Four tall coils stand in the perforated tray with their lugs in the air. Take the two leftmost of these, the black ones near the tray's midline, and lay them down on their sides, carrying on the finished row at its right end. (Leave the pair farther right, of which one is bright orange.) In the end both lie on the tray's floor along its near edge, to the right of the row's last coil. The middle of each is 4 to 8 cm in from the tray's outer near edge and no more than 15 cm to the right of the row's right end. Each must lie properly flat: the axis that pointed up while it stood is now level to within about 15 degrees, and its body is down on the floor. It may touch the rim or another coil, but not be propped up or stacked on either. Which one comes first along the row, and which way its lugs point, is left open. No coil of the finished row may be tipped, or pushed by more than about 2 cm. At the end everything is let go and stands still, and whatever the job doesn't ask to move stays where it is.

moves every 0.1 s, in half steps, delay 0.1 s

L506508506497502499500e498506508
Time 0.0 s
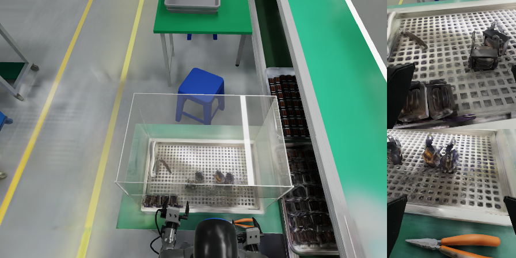C560 R551759289487532594599502513082e558727204 L484761309514530594599503484082e472748222

L522530524492506495500e492518533
L542556545482510494500e486532565
L555578558472514496500e482536589
L556584557469516503500e483530598
L546576544469514507500e485518587
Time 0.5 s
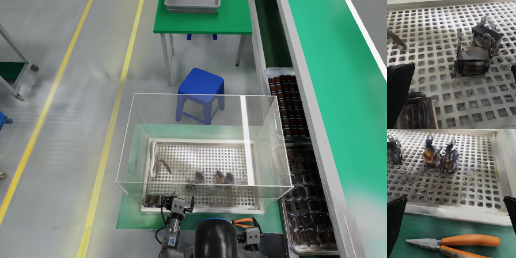C560 R551759289487532594599502513082e558727204 L492769318522536591597499477082e471752233

L529556527476510510500e492508559
L512532511485504507500e497504530
L501516502493502504500
L498504501
hold
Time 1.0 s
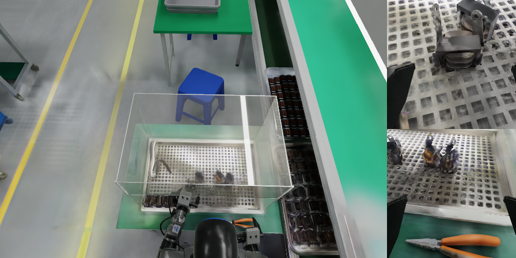C560 R551759289487532594599502513082e558727204 L497777322525548584596500471082e469755243

hold
L498498504
L498498504
hold
hold
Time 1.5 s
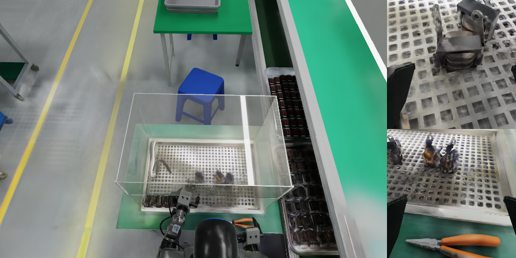C560 R551759289487532594599502513082e558727204 L497777323525548584596500471082e469755244

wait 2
L505512523500494500500
L509522541500490500500
L509524541500488500500
L508524532501494502500
L508520528
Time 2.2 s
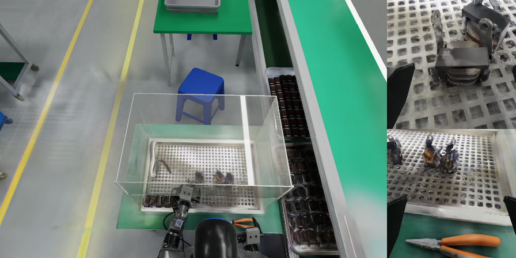C560 R551759289487532594599502513082e558727204 L498780329522548585597499476082e472756249

L509516525
L508510516
L507504507500500500460
L507498503500502500460
L506496501502502499467
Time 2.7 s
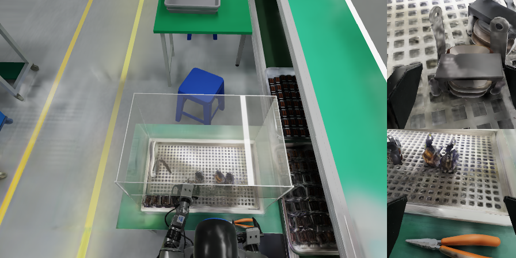C560 R551759289487532594599502513082e558727204 L499783333520549585597500477062e474756253

L506496501502500499481
L506496501502500499481
L503496501501500502481
L503490501
L503484501
L502474503
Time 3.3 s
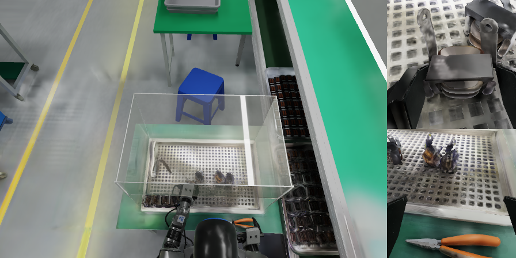C560 R551759289487532594599502513082e558727204 L499783332520549585597501476055e474756253

L502468503
L502476503
L499486503
L499494503
L499492503
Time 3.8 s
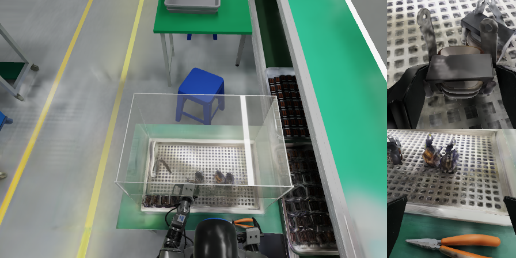C560 R551759289487532594599502513082e558727204 L500780332520549585597501476055e474756253

L499494503
L499494503
L499496503
L499496503
hold
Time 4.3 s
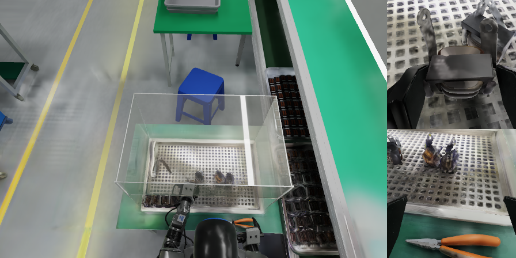C560 R551759289487532594599502513082e558727204 L500779333520549585597501476055e473756253

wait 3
L501500497504514507490
L503500493508530514490
L508502490512540519490
L510508486508542521490
L509508485508540521490
L509508485508540524490
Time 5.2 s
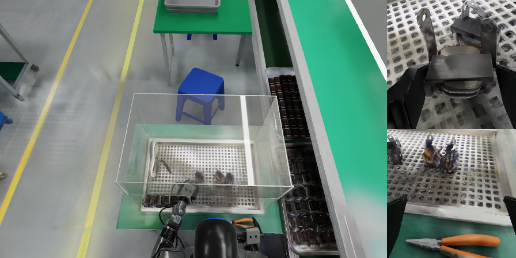C560 R551759289487532594599502513082e558727204 L500779331534546582588513455055e466753254

L509504488509538525490
L507504489509538525490
L506504487507538526490
L504504488506538529490
L504504488505536530490
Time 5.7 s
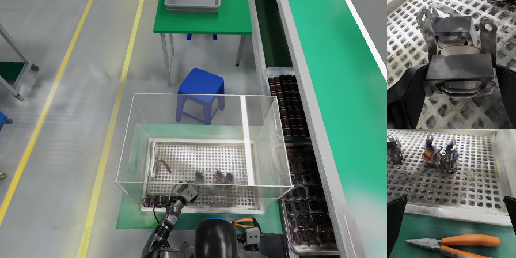C560 R551759289487532594599502513082e558727204 L502779328549549572567531433055e459750257

L504504488505534530490
L502504487504532533490
L503500489504532533490
L503502489503530536490
L500504488500528538490
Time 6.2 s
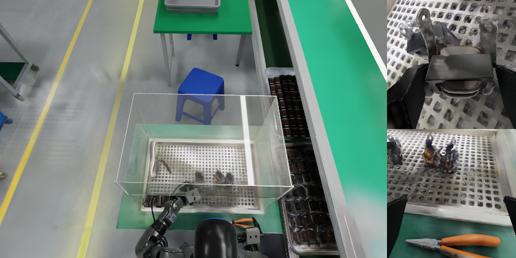C560 R551759289487532594599502513082e558727204 L504779324556558559537546419055e454745262

L498506489498528539490
L498508489498526539490
L497510492498522542490
L496510490496520543490
L496508493497518544490
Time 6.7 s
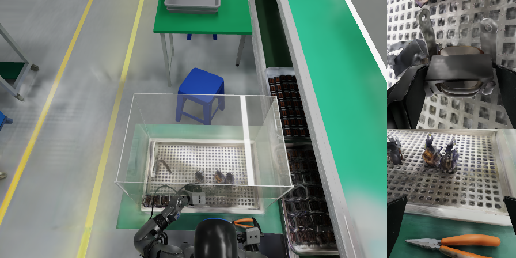C560 R551759289487532594599502513082e558727204 L506780321550573545504551414055e453741269

L496510493497516544490
L496510493495514545490
L499510491493512546490
L500508493493510546490
L499510494493506546490
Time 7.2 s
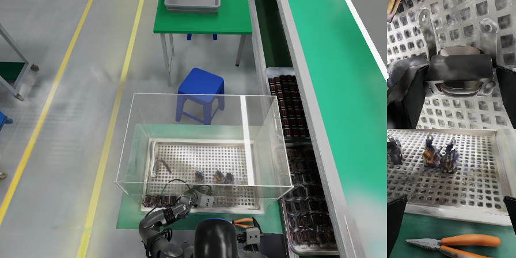C560 R551759289487532594599502513082e558727204 L509781317531589534473543414055e459737279

L494512494495504548490
L492510498493500546490
L488508503497496533490
L490506506497496530490
L492504505498496532490
